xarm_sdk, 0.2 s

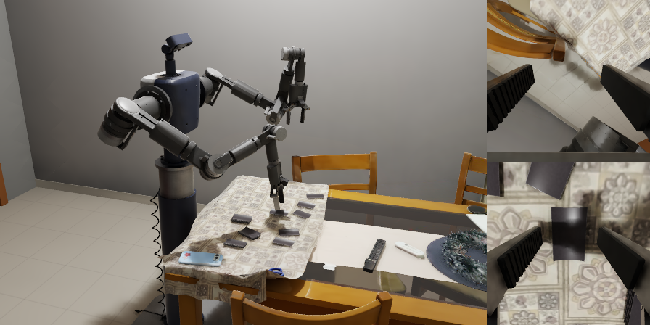R 498 6 40, 16 1 -99, 0 -100 -1, 64. L 462 382 309, -5 -1 -100, -67 -74 4, 75. Camera 950 -1673 869, -32 88 -34, 94 35 0
right.set_servo_cartesian([498.2, 6.1, 39.8, -179.5, -9.5, 0.1])
right.set_gripper_position(723)
left.set_servo_cartesian([461.8, 381.9, 308.7, 177.5, 1.7, -42.3])
left.set_gripper_position(850)

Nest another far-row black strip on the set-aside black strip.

right.set_servo_cartesian([500.3, 4.5, 40.3, -179.6, -9.8, 0.2])
right.set_gripper_position(742)
left.set_servo_cartesian([461.6, 382.1, 308.7, 177.5, 1.7, -42.3])
